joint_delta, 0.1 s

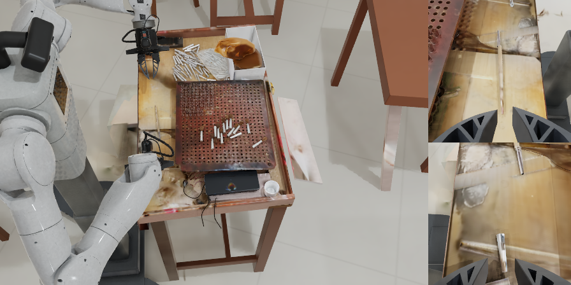R joints 104 45 -143 -121 1 43 47, 235 12 41, -1 60 -80, 100 1 0, 21. L joints 141 -21 -127 -102 -25 -7 -79, 246 328 124, 3 -67 -75, -100 -4 0, 22. Camera 366 -681 1203, 6 55 -84, 99 -10 0

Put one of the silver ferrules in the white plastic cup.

R501512492511493498498499 L500501499500499500501501
